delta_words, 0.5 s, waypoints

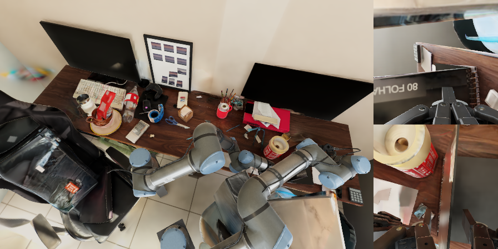R 673 1026 334, -17 93 32, 98 18 0, 40. L 599 1110 292, 88 40 -23, -39 91 11, 0. Camera 1194, 0 86 50, 100 0 0

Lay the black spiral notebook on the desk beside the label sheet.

R right 5 down 7 away 20 tipaway 5 cw 6 tipleft 4 close 1 L right 0 tipaway 0 close 1
